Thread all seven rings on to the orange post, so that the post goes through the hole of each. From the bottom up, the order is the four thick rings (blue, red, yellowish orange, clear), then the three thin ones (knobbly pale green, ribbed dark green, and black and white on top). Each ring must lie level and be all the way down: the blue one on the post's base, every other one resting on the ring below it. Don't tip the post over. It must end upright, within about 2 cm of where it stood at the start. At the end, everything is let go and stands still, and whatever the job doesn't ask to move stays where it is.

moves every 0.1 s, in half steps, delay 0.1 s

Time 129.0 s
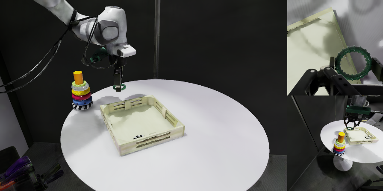C527 R467594453498600503499497600065e407477362

R415434496494504498490
R440450491494504498490
R439454495494504498490
R435454500494504498490
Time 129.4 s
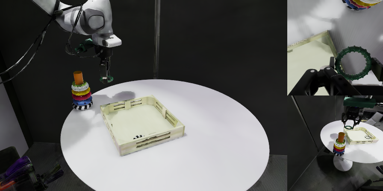C527 R454585456497600503498497600065e400472359

R423452505496504499490
R436458502496504499490
R430460503496504499490
R427464504496504499490
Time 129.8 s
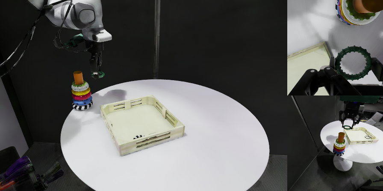C527 R443581459497600504498496600065e397469357

R420464508496504499490
R431468505494504498490
R438474503494504498490
R449482500494504498490
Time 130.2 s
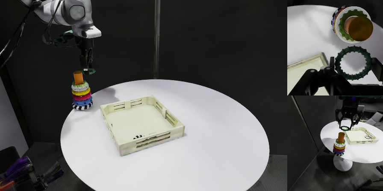C527 R432578462496600504497496600065e393467356

R456486500496504499490
R463488498497506497490
R469486498497506497490
R475486498497504497490
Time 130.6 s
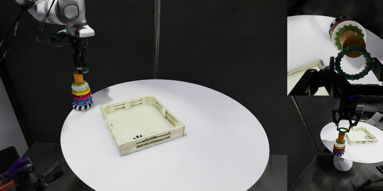C527 R425578463496600503497497600065e391467356

R480486498497504497490
R482486496497504497490
R482486496497506497490
R482486496497506497490
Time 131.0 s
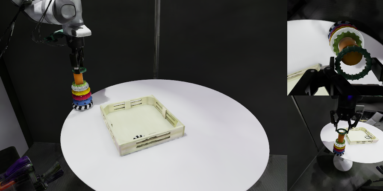C527 R422578464496600503497497600065e390467356

R486486498497504497490
R491486495497504497490
R496486494497504495490
R500484494497506495490
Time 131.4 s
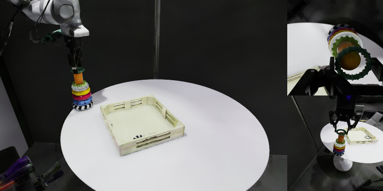C527 R419578464495600503496497600065e390467356

R500484494497506497490
R500486494497504497490
R500486494
R500488494
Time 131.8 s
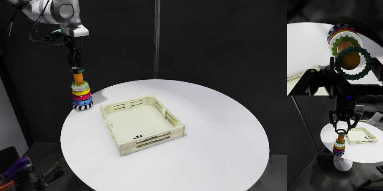C527 R420577464496600503497497600065e390467356

R497490495
R499494497
hold
hold
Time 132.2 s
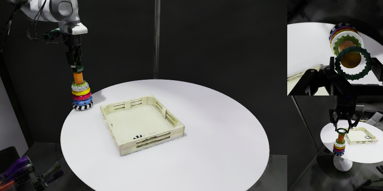C527 R419575464497600502498498600065e390466355

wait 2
R502512501
R502520501
R502530501
R501540503
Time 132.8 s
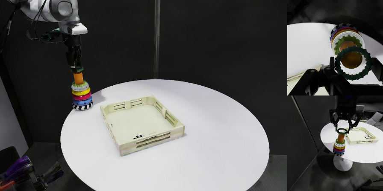C527 R419576463497600501498499600065e390466355

R502546507
R501548511
R501552515506500500490
R501554515506500500490
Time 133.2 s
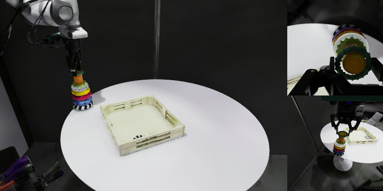C527 R419581462497600499498501600065e390468357

R502552513506500500490
R501546515506500500490
R501538515506500500490
R501532515506500500490
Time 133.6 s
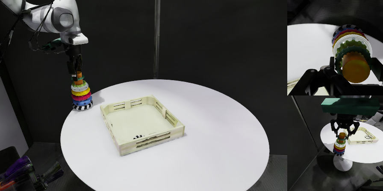C527 R419587462498600499498501600065e390469359

R501530515506502500490
R502530513508502501490
R502532513508502502490
R502526513506502502490
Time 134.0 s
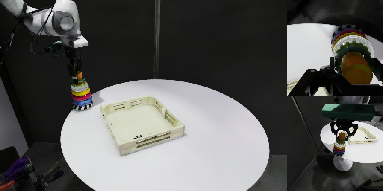C527 R419589462498600499498501600065e390470360

R500520513506502502490
R501516515508502502490
R501512515508502502490
R501512515508502502490
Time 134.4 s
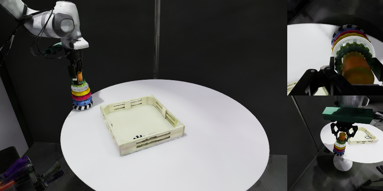C527 R419591462498600499498501600065e390471360

R500512515508502502490
R499512510506500502490
R500508506
R501504504
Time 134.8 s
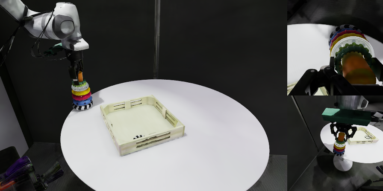C527 R419592463498600501499499600065e390471361

hold
hold
hold
hold
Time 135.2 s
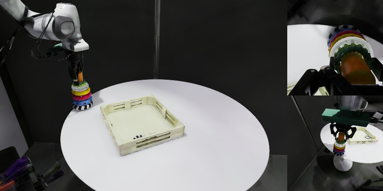C527 R419592464498600502499498600065e390471361

hold
hold
hold
hold
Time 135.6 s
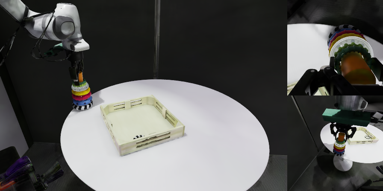C527 R419592464498600502498498600065e390471361

R500500500500500500514
R500500500500502500512
R500500500500502500512
hold
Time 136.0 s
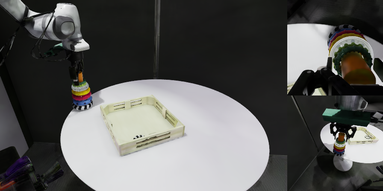C527 R419592464498600502498498600075e390471361

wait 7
R501466498
R501434498498504499500
R515392486497516497500
R527358469495528496500
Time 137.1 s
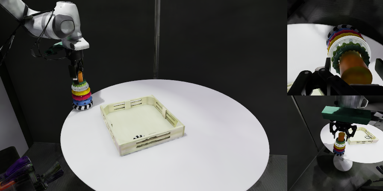C527 R419590465497600504500496600077e390470360

R549380445491532495500
R564416426490530493500
R571458416488528492500
R554486425490520493500
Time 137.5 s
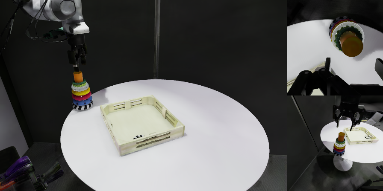C527 R426573461498600504515496599077e390465353

R552510424489520494500
R552520424490522493500
R561528421492524493500
R553522435494518492500
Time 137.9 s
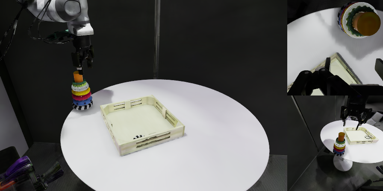C527 R434576452499600500526500597077e392463350

R554524436494518492500
R554526436494520492500
R560532431495524490500
R551526441497520491500
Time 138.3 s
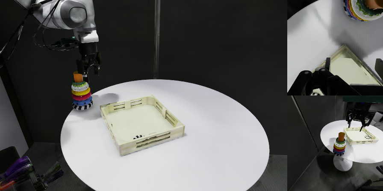C527 R442581444501600498536502593077e393463349

R553528439497520491500
R553530439496520492500
R561536436494522492500
R553530446494518492500
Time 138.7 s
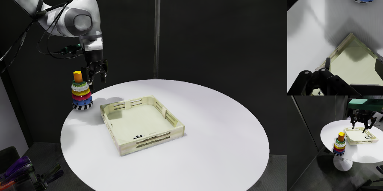C527 R450587436502600497546502589077e395463349

R555534446494518492500
R558538445495520490500
R563542441495522490500
R555536448494518492500
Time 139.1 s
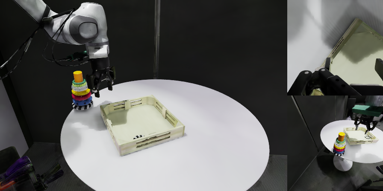C527 R457592429503600495555502583077e397464349

R557536447494518492500
R559538448494520492500
R565542443494522492500
R553536452496518492500
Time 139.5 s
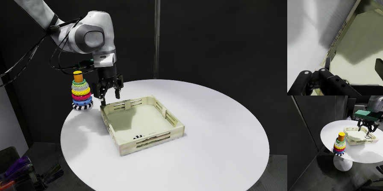C527 R465598421505600493564502577077e399465351

R556538451496520494500
R556540451496522494500
R561544446496524494500
R552536456497520495500
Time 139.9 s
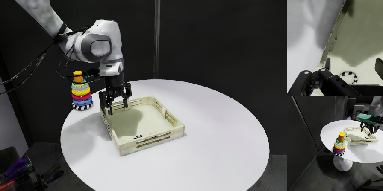C527 R474604413506599490571502570077e402468353

R553538454497520495500
R555540455497522495500
R560542450497524495500
R553536458497520495500
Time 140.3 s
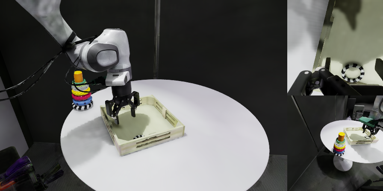C527 R481610406507599488578502562077e406471356

R552532464497518495500
R547526473497516495500
R542522480497514495500
R539518483497512495500
